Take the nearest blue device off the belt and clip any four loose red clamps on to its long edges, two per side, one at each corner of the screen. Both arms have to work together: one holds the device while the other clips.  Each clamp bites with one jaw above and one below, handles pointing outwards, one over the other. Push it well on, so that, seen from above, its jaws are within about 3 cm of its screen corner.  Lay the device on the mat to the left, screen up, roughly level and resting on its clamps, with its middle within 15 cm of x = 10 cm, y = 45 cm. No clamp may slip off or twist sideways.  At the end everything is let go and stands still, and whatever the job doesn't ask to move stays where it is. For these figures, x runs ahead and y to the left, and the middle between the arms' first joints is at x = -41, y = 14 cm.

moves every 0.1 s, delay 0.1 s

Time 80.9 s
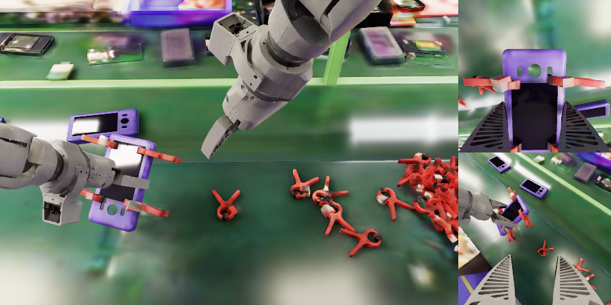C548 R499619369472591530571498571086e590530305 L440670385520585549404507528109e386547289

L484520489483492506490
L484520488483492505490
L484520488482492505490
L485520489482492505490
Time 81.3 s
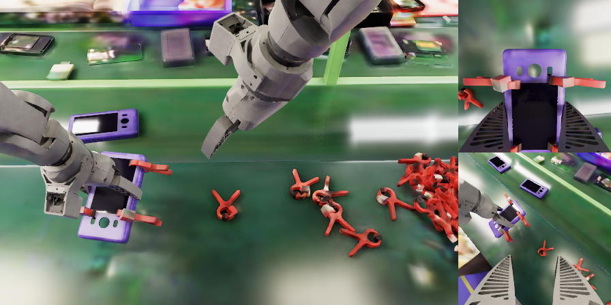C548 R499619369472591530571498571086e590530305 L435677381512594531402507516108e396542299

L485519489483492506490e533510533
L486520488484492505490e531516531
L487523487484493504490
L490522491489495503490
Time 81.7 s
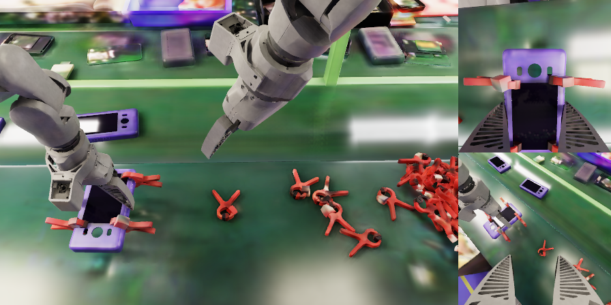C548 R499619369472591530571498571086e590530305 L429684376503600507400503501108e409546312

L495520494493497502490
L498516495495498501490
L499514497
L501511498
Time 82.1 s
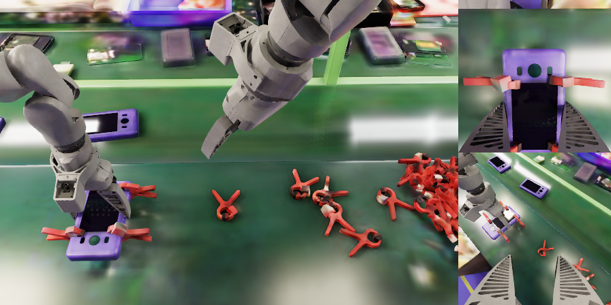C548 R499619369472591530571498571086e590530305 L427690374500600500400500498108e415551318

L503509499
L502507501
L502506501
L502506501
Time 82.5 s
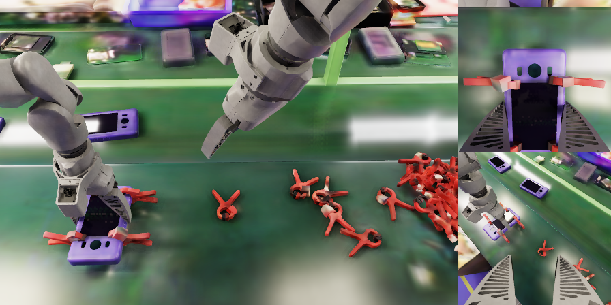C548 R499619369472591530571498571086e590530305 L427693374500600499400500498108e416553318

L503506502
L503505502
L502503501
L502502501
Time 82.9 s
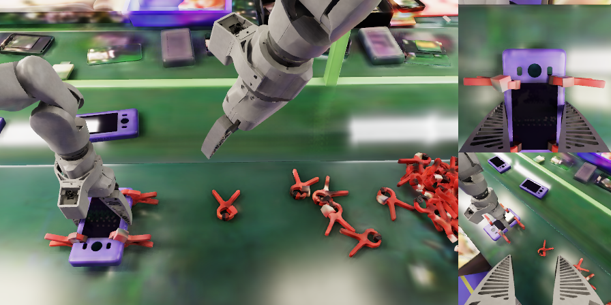C548 R499619369472591530571498571086e590530305 L427695374500600499400500498108e416554319

L502501501
L502501500
L502501501
L502501501
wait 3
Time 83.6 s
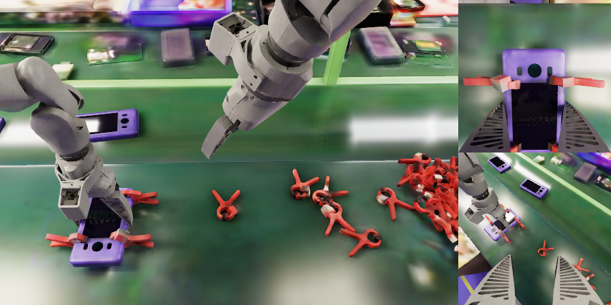C548 R499619369472591530571498571086e590530305 L428695374501600500400501498108e416555319

L500500500500500500514
L500500500500500500512
L500500500500500500512
hold
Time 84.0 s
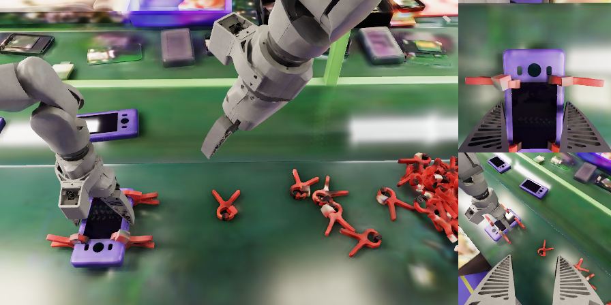C548 R499619369472591530571498571086e590530305 L428695374501600500400501498118e416554319

hold
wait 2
L500492500
L500485500
L500470499
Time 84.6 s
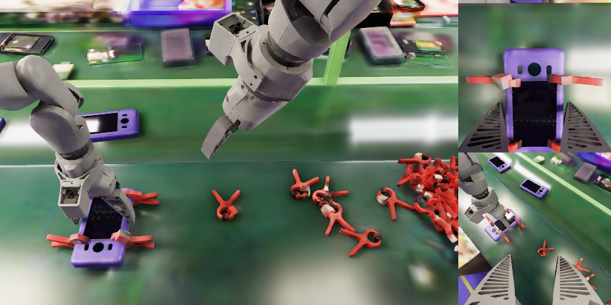C548 R499619369472591530571498571086e590530305 L428692375501600500400501498118e416552318

L499460498
L498457499
L498459499
L498476499
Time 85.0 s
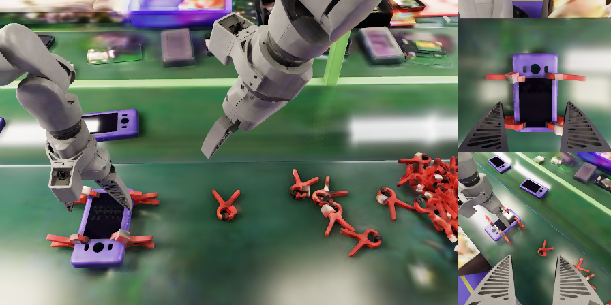C548 R499619369472591530571498571086e590530305 L428677375501600500400501498118e415546315

L498491499e495497496
L498499497e495501498
L499501497
L499502496
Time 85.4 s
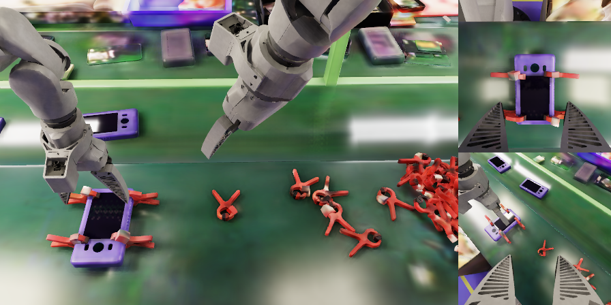C548 R499619369472591530571498571086e590530305 L428675375501600500400501498118e415544314

L499501497
L500501498
L499501498
hold
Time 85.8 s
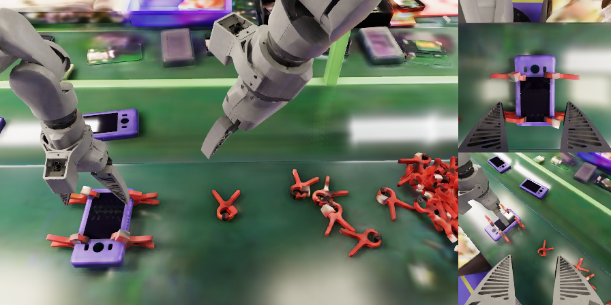C548 R499619369472591530571498571086e590530305 L428675375501600500400501498118e414544314

hold
hold
hold
hold
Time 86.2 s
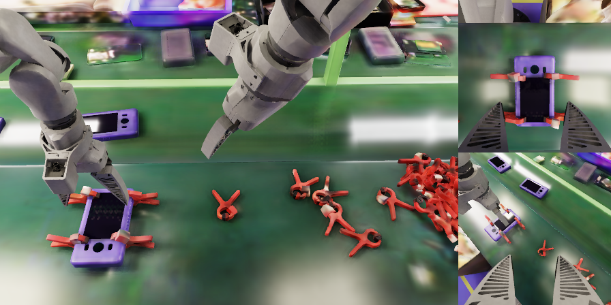C548 R499619369472591530571498571086e590530305 L428675374501600500400501498118e414544314

hold
hold
hold
hold
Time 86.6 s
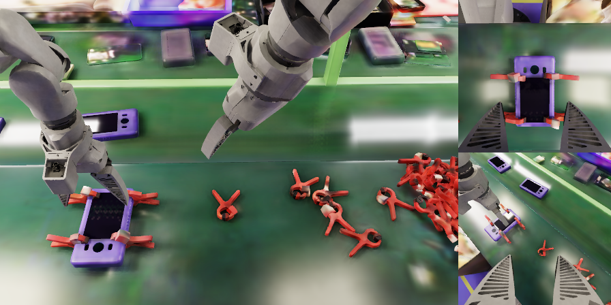C548 R499619369472591530571498571086e590530305 L428675374501600500400501498118e414544314

hold
hold
hold
hold
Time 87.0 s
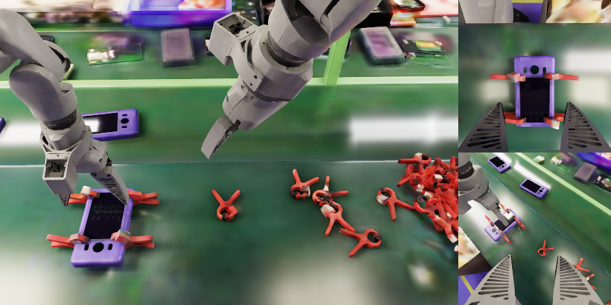C548 R499619369472591530571498571086e590530305 L428675374501600500400501498118e414544314

done
